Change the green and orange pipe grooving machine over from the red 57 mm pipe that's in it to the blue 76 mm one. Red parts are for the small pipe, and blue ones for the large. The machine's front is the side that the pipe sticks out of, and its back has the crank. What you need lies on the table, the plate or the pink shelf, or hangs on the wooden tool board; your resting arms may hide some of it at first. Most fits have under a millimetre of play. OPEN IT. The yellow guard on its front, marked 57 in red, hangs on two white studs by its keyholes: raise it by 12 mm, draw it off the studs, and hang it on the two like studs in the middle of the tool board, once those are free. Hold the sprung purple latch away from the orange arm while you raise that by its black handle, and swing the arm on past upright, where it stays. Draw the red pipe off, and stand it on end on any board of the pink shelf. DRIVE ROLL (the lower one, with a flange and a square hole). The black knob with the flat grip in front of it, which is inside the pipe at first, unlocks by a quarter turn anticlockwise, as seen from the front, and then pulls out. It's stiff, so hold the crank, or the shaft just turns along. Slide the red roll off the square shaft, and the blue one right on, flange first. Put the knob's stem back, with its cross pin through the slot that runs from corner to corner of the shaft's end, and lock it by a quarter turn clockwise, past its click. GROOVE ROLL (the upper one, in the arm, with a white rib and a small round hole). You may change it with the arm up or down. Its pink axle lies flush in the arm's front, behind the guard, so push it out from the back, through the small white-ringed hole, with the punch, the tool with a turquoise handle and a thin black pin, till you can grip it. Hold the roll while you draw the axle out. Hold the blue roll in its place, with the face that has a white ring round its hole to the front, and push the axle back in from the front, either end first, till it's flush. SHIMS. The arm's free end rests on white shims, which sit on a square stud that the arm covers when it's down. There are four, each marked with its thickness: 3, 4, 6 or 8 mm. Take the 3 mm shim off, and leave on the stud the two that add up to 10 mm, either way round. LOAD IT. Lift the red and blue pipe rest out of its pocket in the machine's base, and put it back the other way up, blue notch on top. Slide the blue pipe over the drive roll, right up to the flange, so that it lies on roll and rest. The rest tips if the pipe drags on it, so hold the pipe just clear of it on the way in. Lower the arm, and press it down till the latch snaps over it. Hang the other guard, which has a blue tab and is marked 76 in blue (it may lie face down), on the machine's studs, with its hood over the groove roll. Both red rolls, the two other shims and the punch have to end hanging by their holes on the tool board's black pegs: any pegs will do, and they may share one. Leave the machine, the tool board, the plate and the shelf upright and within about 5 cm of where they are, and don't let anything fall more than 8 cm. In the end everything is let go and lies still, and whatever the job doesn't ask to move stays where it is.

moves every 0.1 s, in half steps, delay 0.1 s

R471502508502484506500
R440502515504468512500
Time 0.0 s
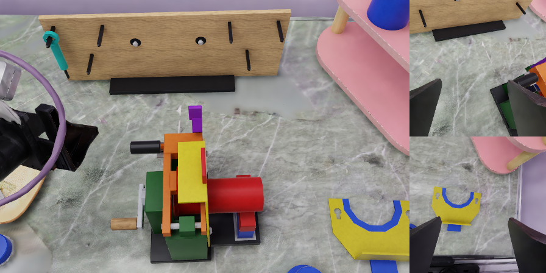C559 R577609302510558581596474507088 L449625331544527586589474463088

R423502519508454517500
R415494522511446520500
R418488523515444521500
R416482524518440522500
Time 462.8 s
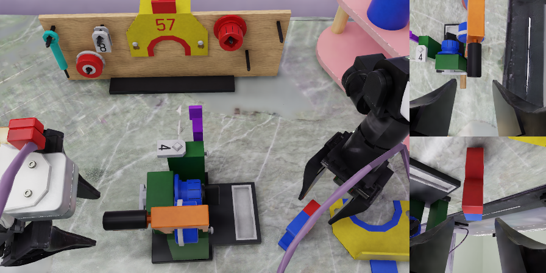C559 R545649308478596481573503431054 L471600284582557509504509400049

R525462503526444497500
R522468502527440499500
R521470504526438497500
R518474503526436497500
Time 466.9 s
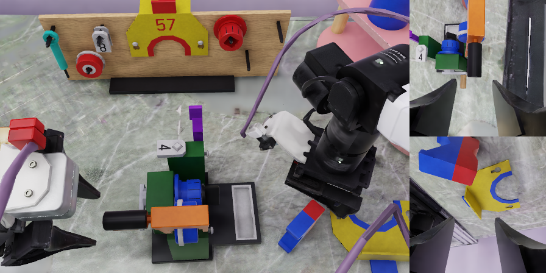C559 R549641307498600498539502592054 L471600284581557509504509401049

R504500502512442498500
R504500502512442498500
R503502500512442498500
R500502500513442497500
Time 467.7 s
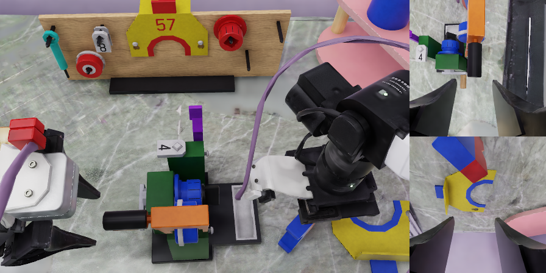C559 R549640306500600506484494599054 L471600284581557509504509401049

R486516499510448490500
R482520497508448488500
R477524493509448485500
R474526493507450484500
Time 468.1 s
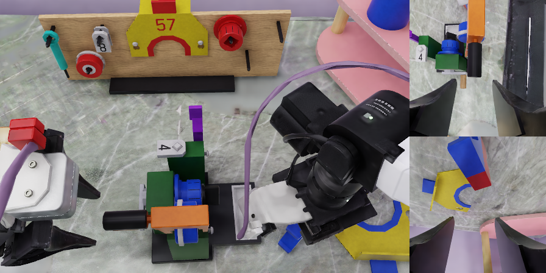C559 R547641305503600508462494592054 L471600284581557509504509401049

R472526491506454485500
R474524493504462486500
R481526495503472487500
R487526493500480490500
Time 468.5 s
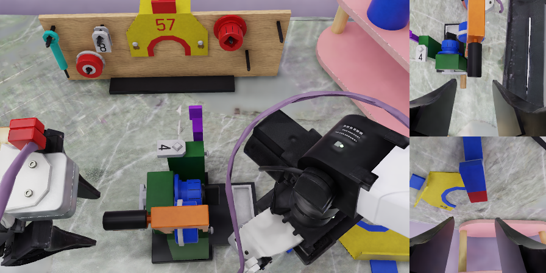C559 R542644303508599512440495580054 L471600284581557509504509401049

R491526489499488493500
R493522488498490494500
R493520485497492497500
R494522487496494495500
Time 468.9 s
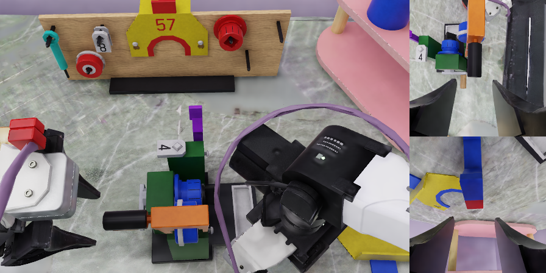C559 R538645302510599513432497573054 L471600284581557509504509401049

R494522487496494495500
R498522488496496495500
R502518490
R506516495
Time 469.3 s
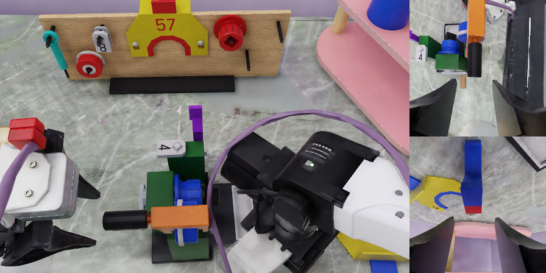C559 R537646300510599512429499571054 L471600284581557509504509401049

R506516495
R506514495
R506516495
R506512495
R503508497
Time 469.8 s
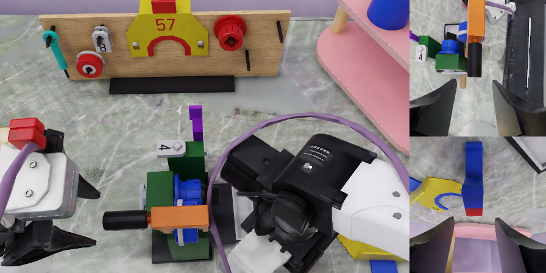C559 R537647300511599512429499570054 L471600284581557509504509401049

hold
hold
hold
hold
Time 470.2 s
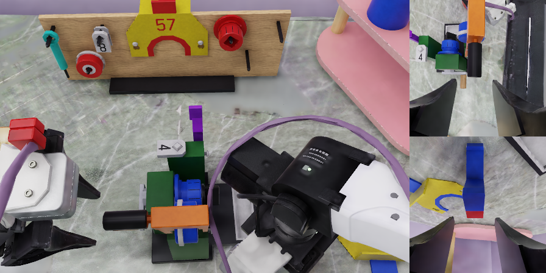C559 R537648300511599512429499570054 L471600284581557509504509401049

hold
R502522509500500503500
R501542517
R499550521501500504500
R499548524
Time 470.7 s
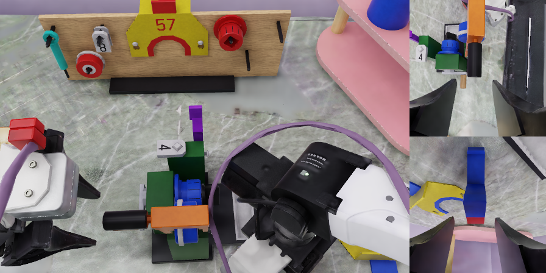C559 R538651300512599512429500570054 L471600284581557509504509401049

R500540523502500506500
R502534519502502506500
R501526514
R503522510
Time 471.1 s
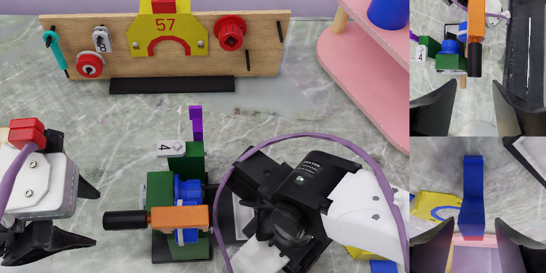C559 R538658301511599512429499570054 L471600284581557509504509401049

R503520507498500501500
R507520505
R508520504496502501500
R510520502
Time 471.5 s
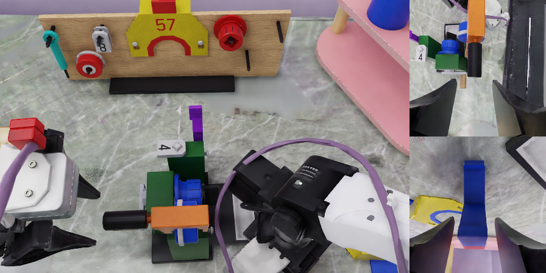C559 R539661301511599512429499570054 L471600284581557509504509401049

R508514504
R505510503
R504504505
R504504505
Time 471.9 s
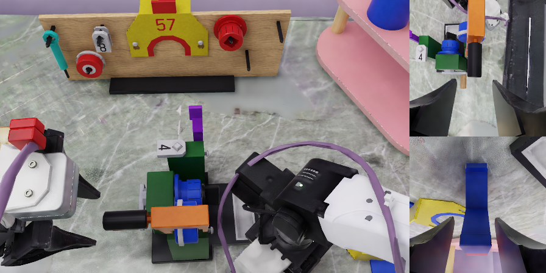C559 R540662301511599512430499571054 L471600284581557509504509401049

R504504505
R503504503
R501504502
hold
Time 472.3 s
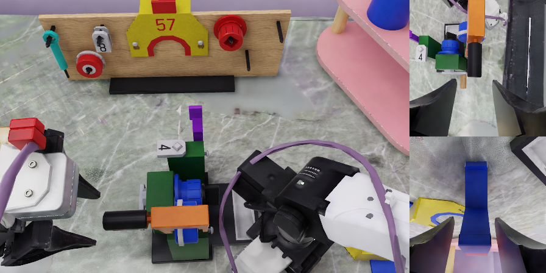C559 R540662302511599512430499571054 L471600284581557509504509401049

hold
hold
hold
hold
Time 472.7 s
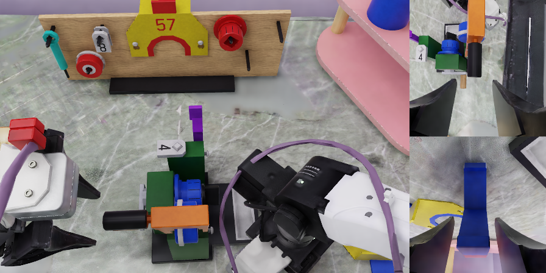C559 R540663302510599511430499571054 L471600284581557509504509401049

R500498500499500498460
R500498500499500498460
R501498502500500497470
R501498502502500499489
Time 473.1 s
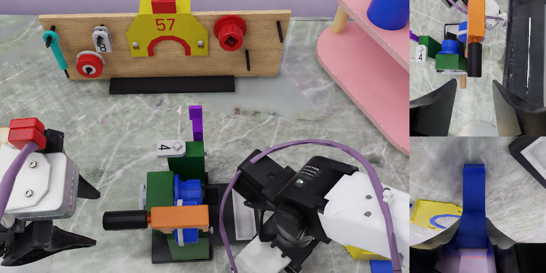C559 R540663302510599511430499571026 L471600284581557509504509401049

R501498502502500499489
R500498500500500500489
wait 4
R503480497499500498490
R508462494
R508450494497500497490
R505442496
R498442504
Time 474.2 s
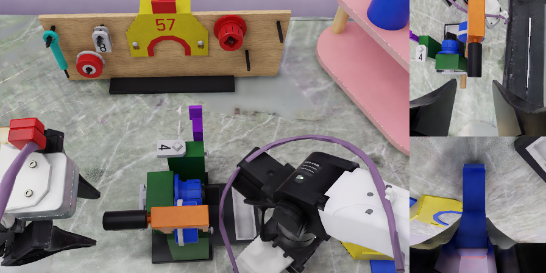C559 R541660301513599509430503571026 L471600284581557509504509401049

R495444507505500503490
R497458505505500503490
R500470503505500503490
R500476500505500503490
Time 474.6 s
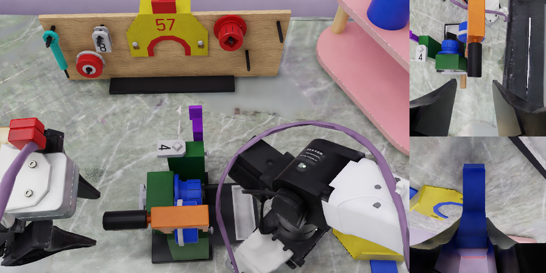C559 R540656302513599509430503571026 L471600284581557509504509401049

R498478501504500505490
R497478503505500506490
R497478503505500506490
R497480505507500505490
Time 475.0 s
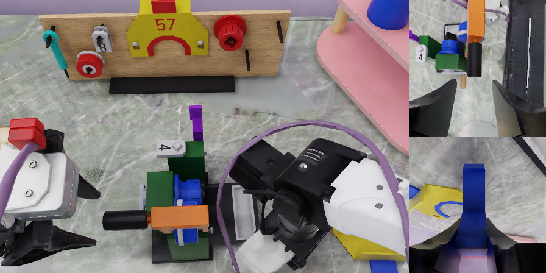C559 R540655302513599509430503571026 L471600284581557509504509401049

R498486504
R500496503
hold
hold
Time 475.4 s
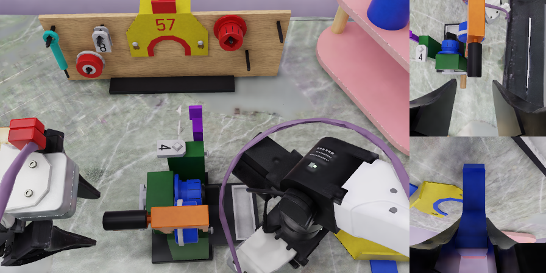C559 R540652302510599511430499571026 L471600284581557509504509401049

hold
R493506501503512513490
R487508503506522526490
R488508504510532538490
R493508503514538543490
R496510501514542546490
R493510503514542546490
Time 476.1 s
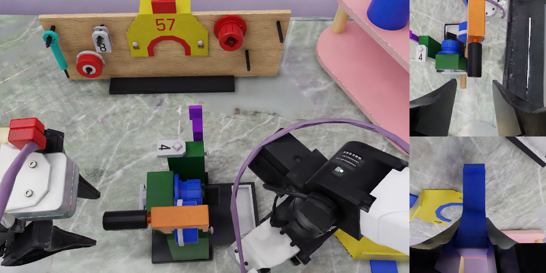C559 R540652302498599515440487579026 L471600284581557509504509401049

R491512508513544548490
R488512510513544548490
R486510511515544550490
R482508512516542549490
